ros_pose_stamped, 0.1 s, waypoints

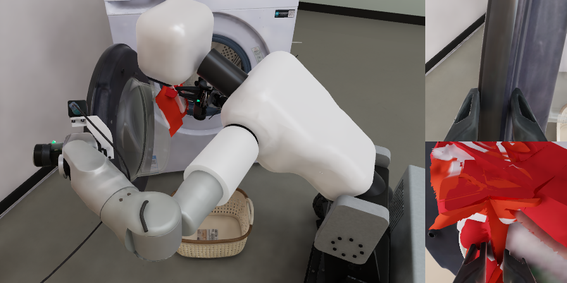R 295 -114 542, 90 39 20, 19 8 -98, 9. L 306 226 613, 62 -71 -32, -77 -63 -9, 18. Camera -149 579 1028, 32 -69 -65, -91 -42 0
right_pose: {position: {x: 0.2949, y: -0.1136, z: 0.5420}, orientation: {x: -0.528, y: 0.345, z: -0.426, w: 0.649}}
right_gripper: {position: 0.0094}
left_pose: {position: {x: 0.3056, y: 0.2262, z: 0.6130}, orientation: {x: 0.723, y: -0.371, z: 0.542, w: 0.216}}
left_gripper: {position: 0.0181}

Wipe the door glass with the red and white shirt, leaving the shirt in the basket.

right_pose: {position: {x: 0.2985, y: -0.1119, z: 0.5420}, orientation: {x: -0.528, y: 0.345, z: -0.427, w: 0.648}}
right_gripper: {position: 0.0000}
left_pose: {position: {x: 0.3061, y: 0.2263, z: 0.6130}, orientation: {x: 0.724, y: -0.373, z: 0.538, w: 0.216}}
left_gripper: {position: 0.0128}
